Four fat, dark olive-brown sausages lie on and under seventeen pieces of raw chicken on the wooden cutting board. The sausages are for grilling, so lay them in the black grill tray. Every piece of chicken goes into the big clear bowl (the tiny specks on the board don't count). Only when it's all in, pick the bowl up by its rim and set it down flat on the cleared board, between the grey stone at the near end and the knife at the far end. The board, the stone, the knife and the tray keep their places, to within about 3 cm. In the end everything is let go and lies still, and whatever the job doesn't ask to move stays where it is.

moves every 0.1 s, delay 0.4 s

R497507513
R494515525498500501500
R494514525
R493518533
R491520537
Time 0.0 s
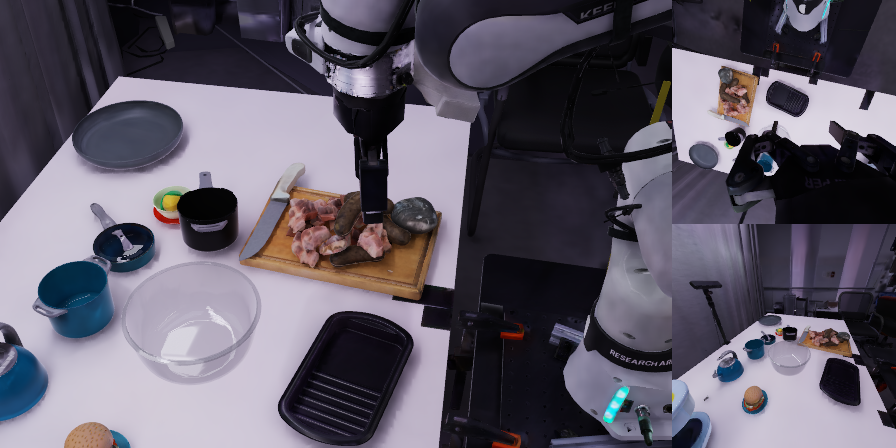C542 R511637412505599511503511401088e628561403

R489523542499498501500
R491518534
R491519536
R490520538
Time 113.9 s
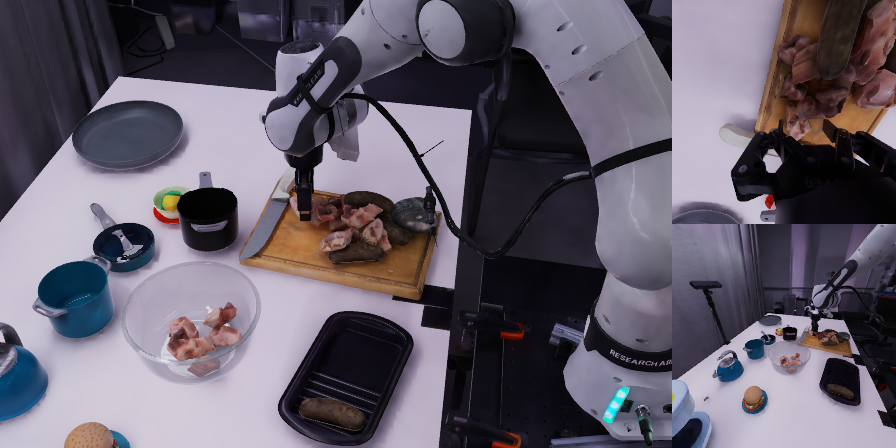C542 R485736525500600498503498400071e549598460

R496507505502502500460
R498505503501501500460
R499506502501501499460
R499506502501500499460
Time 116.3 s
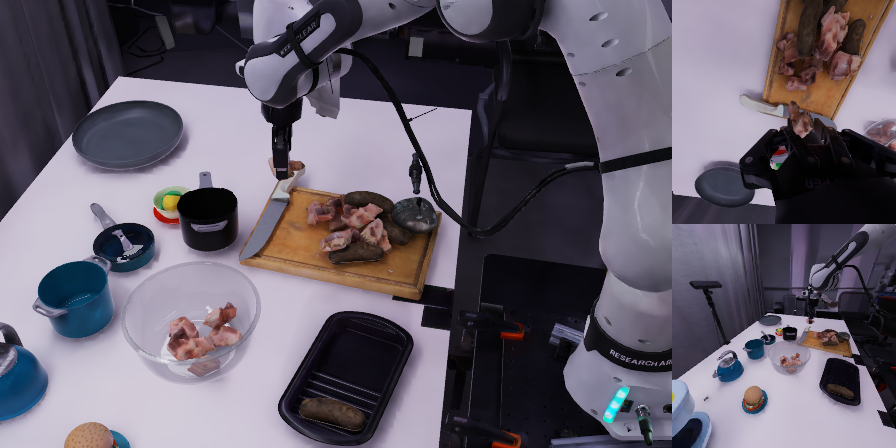C542 R474708520497600501500501400044e553585451

R516492493500500497490
R513491494
R509492495
R505494497
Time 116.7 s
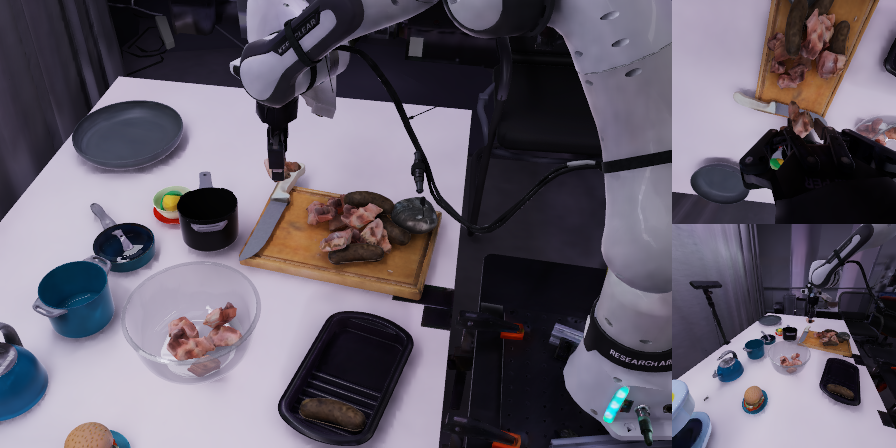C542 R475707517498600500500500400044e554582448

R502498498
hold
R498503501
R498503501
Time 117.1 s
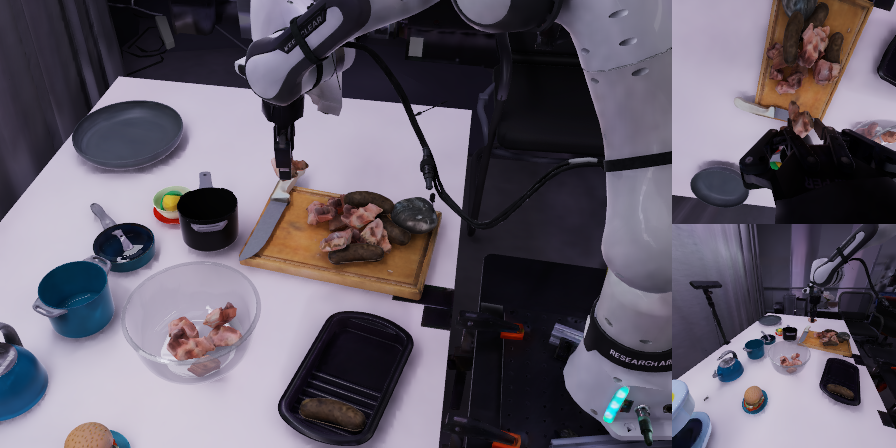C542 R478704516500600500500500400044e555580447

R497502502
R497502502
R497502502
R497502502
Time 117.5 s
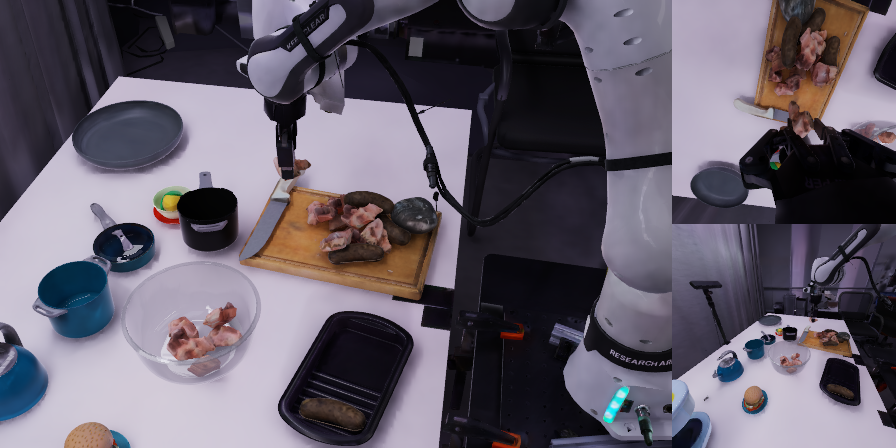C542 R479704515500600500500500400044e556579446

R497502502
R497502502
R497502502
R497502502
R497501502
R498501501
R498500501
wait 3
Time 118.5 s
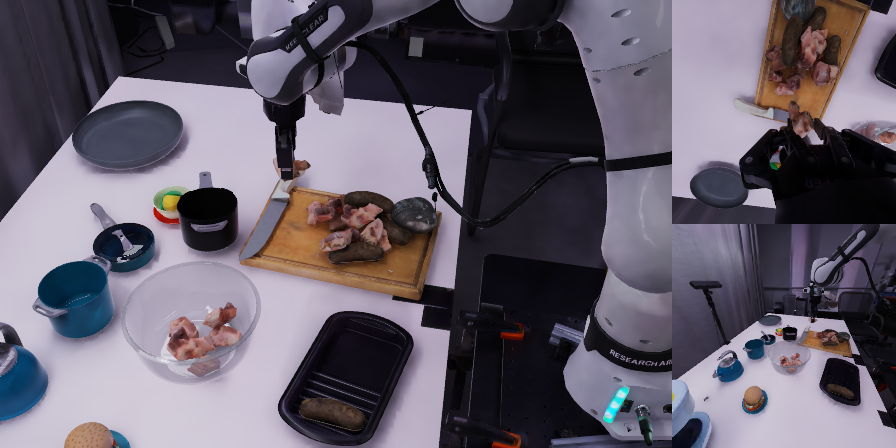C542 R479705516500600500500500400044e556580447

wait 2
R492501487
R484502474
R483502471
R480502465
R480503463
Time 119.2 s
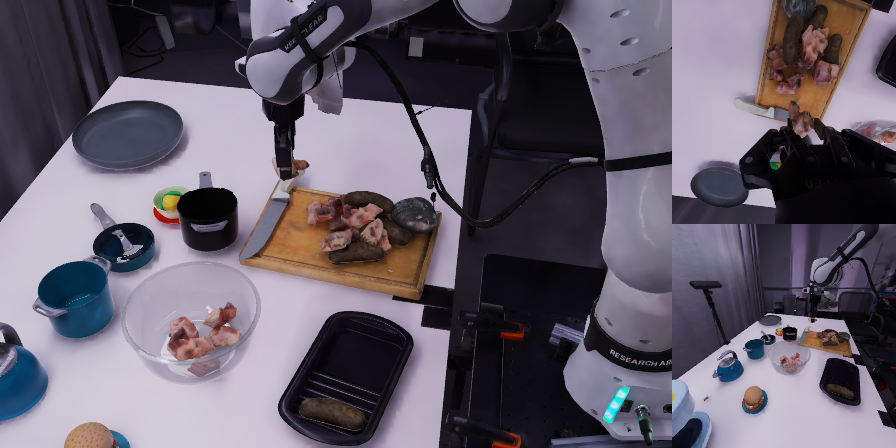C542 R478705516500600500500500400044e555580446

R480503460
R486503468
R485502467
R484502466
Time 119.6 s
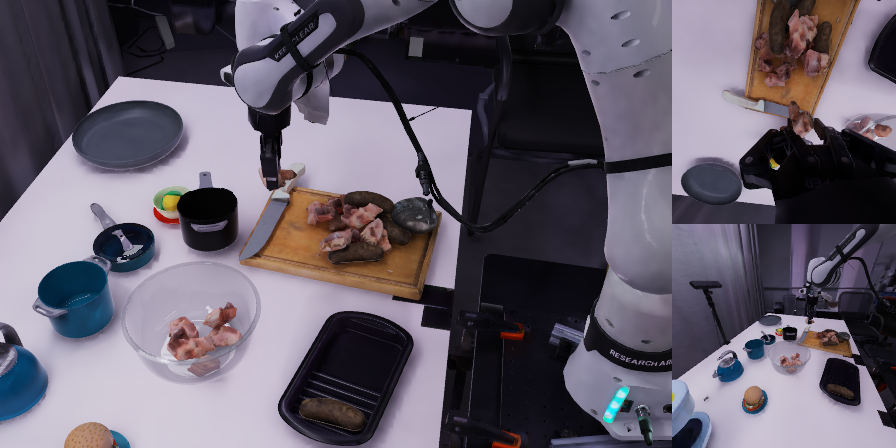C542 R471705506500600499500499400044e553580444

R481502462
R485502469
R484503468
R484504467
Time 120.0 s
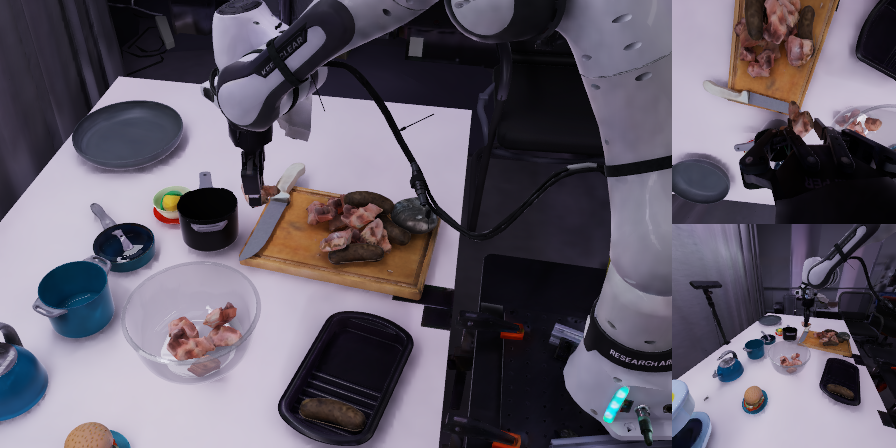C542 R465706496500600499500499400044e551580441

R481504463
R484504470
R482503469
R480503468
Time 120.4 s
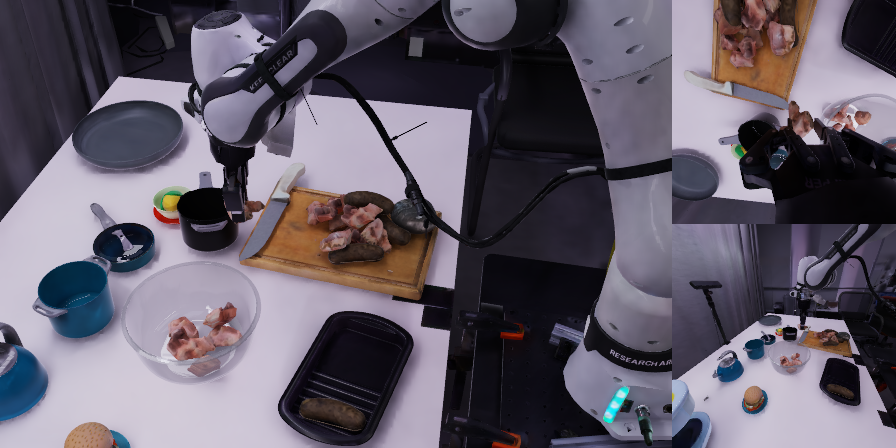C542 R458706485500600499500499400044e549580437

R476503465
R480503472
R478504470
R478504469
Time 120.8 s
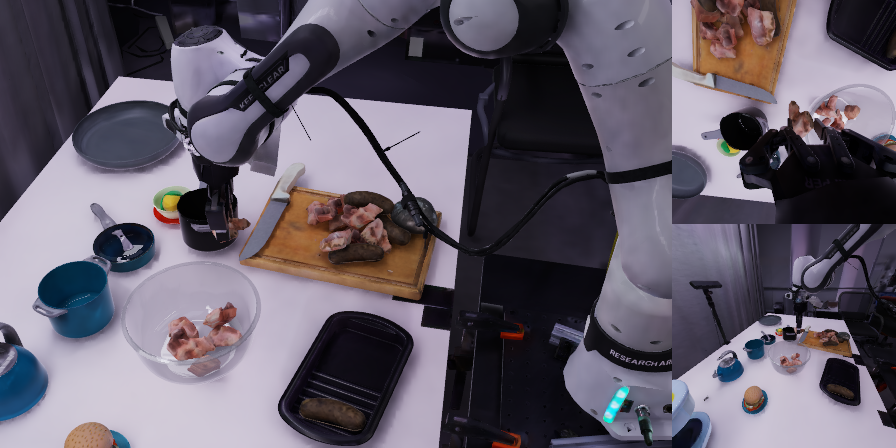C542 R453707475501600499500499400044e547581434

R475504465
R479504472
R479509471
R479514471
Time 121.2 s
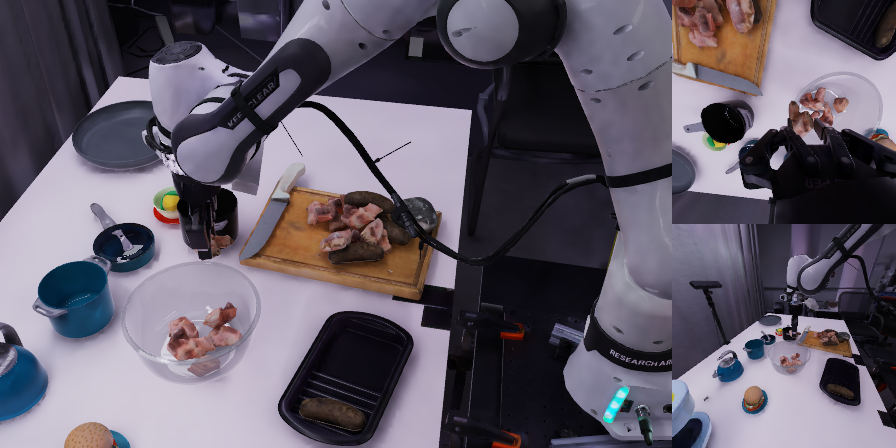C542 R447707464500600499500499400044e544582431

R478518468
R482516475
R484525480
R486533485
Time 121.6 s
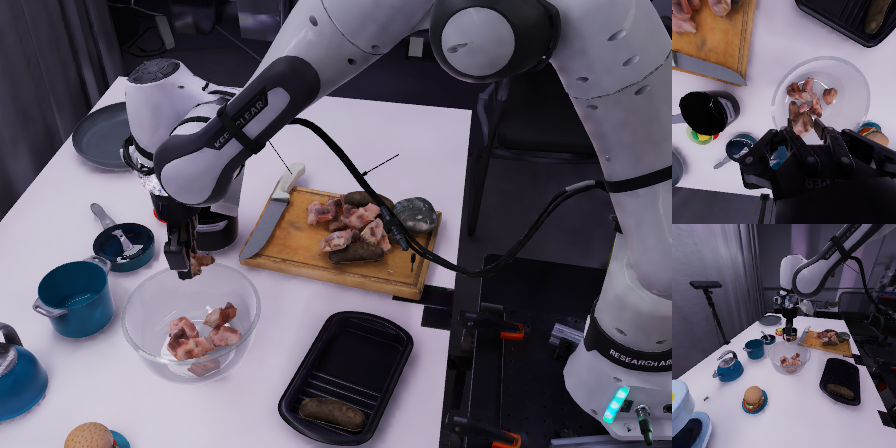C542 R440709454499600500500500400044e541584428

R486541487
R488535490
R490538494
R492540498
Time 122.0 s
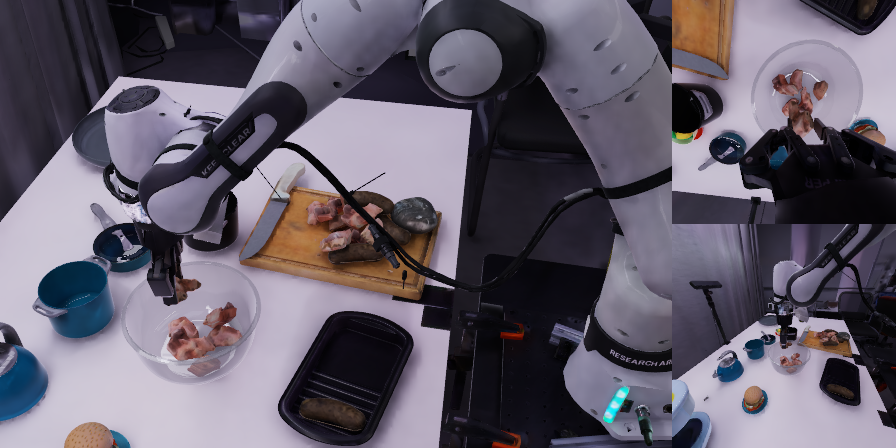C542 R436715446500600499500499400044e536589426

R494529501
R494524501
R495518501
R499515500
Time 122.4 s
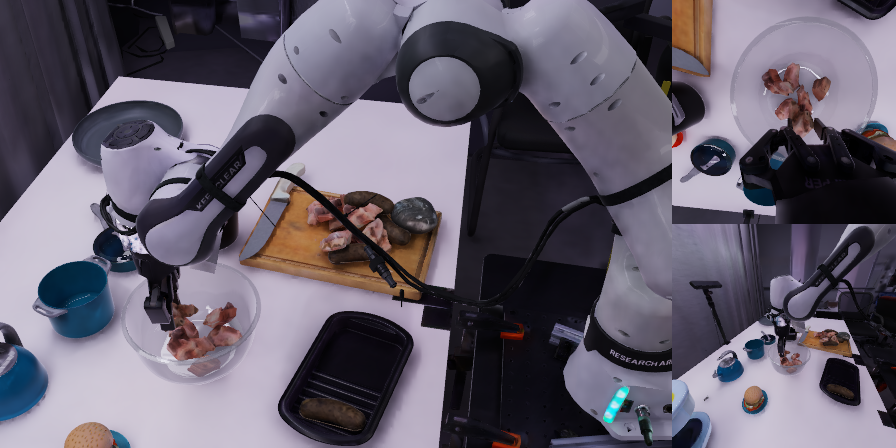C542 R435727443501600499500499400044e532595426

R501514500
R502512499501499500515
R502512499501499500515
R503512499501499500515
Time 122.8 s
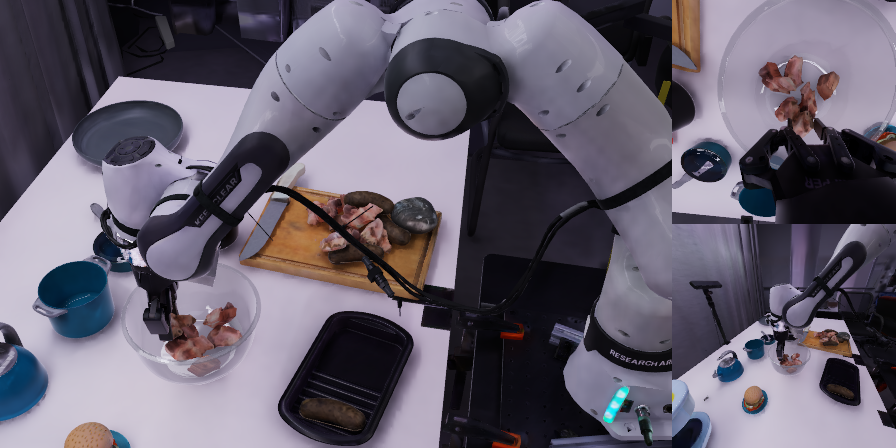C542 R433731444500600499500499400044e530599427

R502511499501499500509
R500505500
hold
R498495502
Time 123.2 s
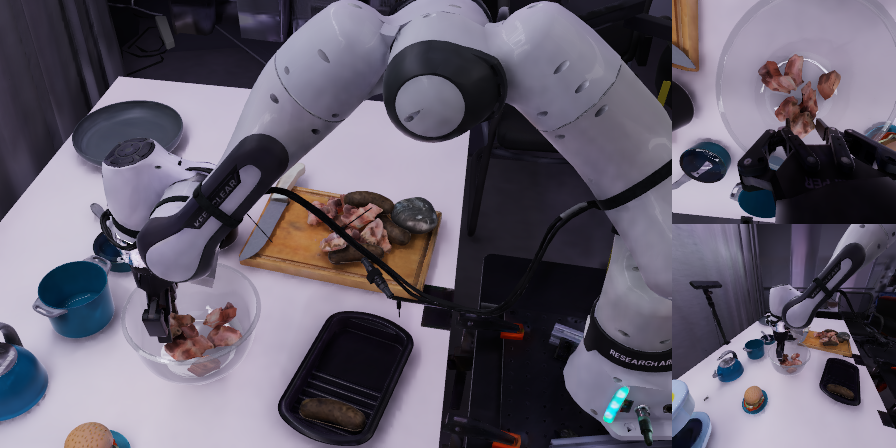C542 R433732444500600499500499400059e529600427

R499494502
R500495502
R501496501
R502496501
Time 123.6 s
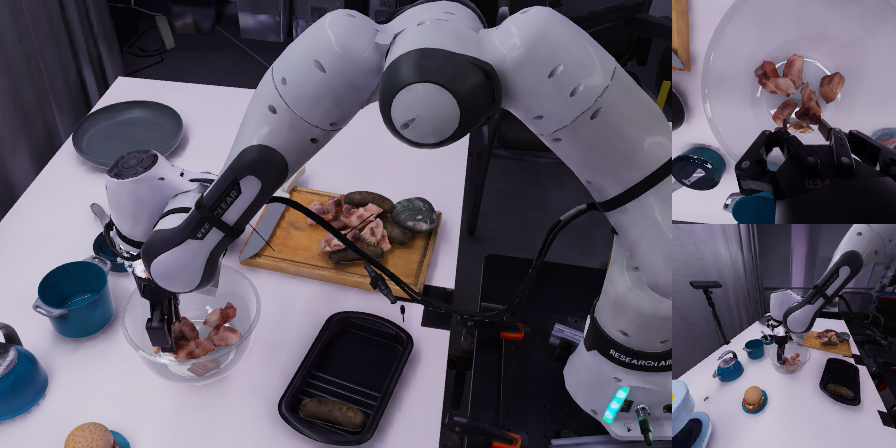C542 R433735443500600500501500400059e529601426

R503482500
R503468500
R508448503499501499500
R516433507
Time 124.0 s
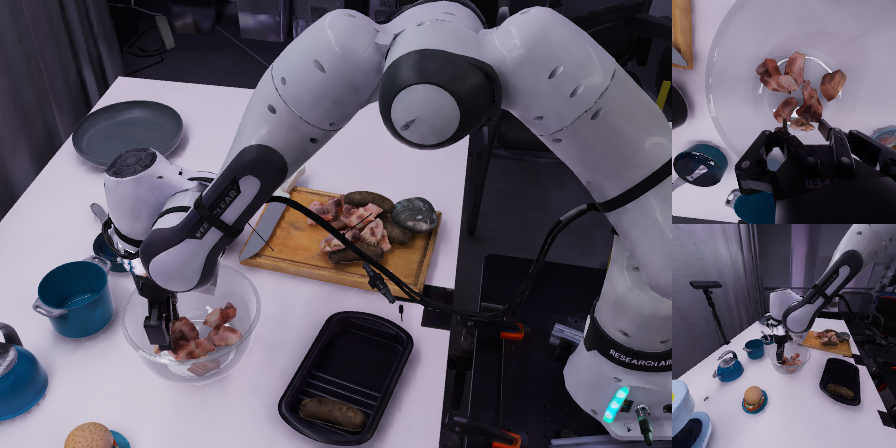C542 R433734444499600500501500400059e529601426

R531434520499506497500
R544440532498510497500
R551461537498511498500
R552479536497511498500
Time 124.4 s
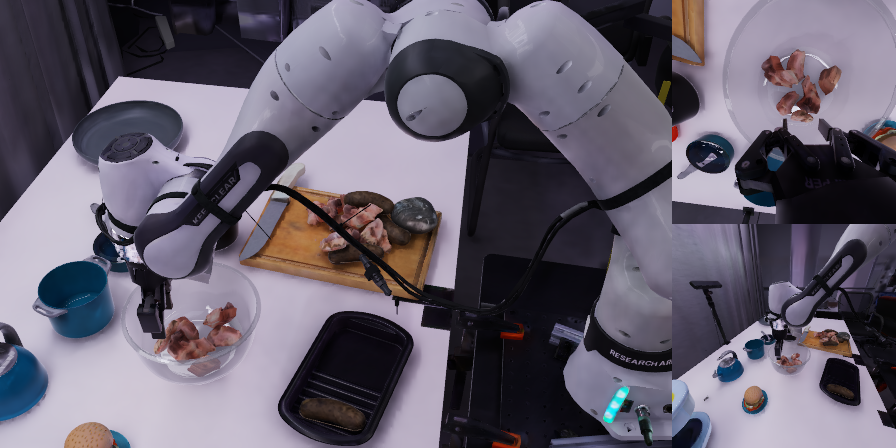C542 R430724445498600502500502400059e532595426

R550491531496510498500
R537498518496507499500
R533499517497507500500
R531498519497507501500
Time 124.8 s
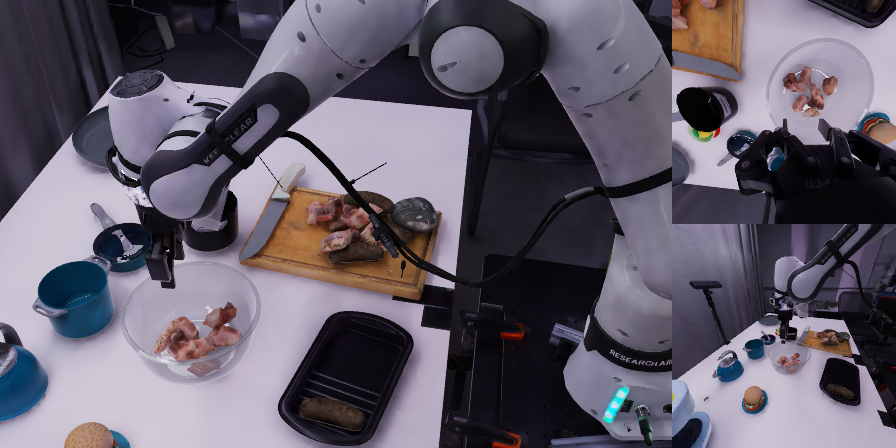C542 R440708458499600503491503400059e540585427

R534498524497508501500
R528498519497506501500
R529497521497506501500
R529497522497507502500
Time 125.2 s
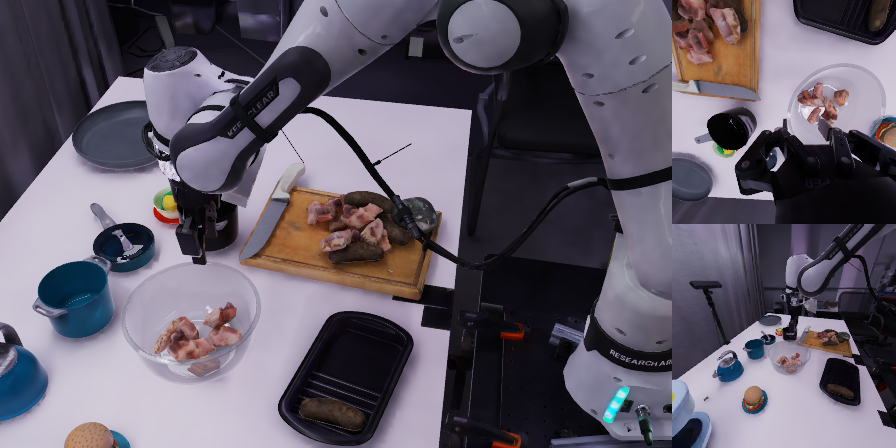C542 R450707467501600503483503401059e545580430

R532497526497507502500
R527497520497505502500
R528497521498505502500
R528497522498505502500
